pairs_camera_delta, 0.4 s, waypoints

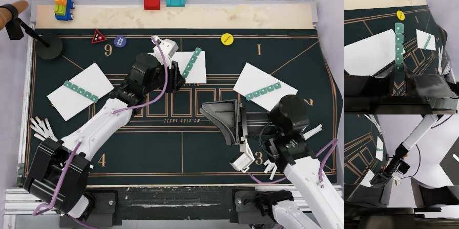R 87 -8 555, -100 3 5, -6 -17 -98, 57. L 26 -124 742, 69 -40 60, 72 42 -55, 23. Camera 813, 1 -12 -99

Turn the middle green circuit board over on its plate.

R: rotation rx=+0.0 ry=+0.0 rz=+0.1 grip=-1 | L: position x=+5 y=+15 z=-76 rotation rx=-6.8 ry=+21.8 rz=-3.5 grip=-7
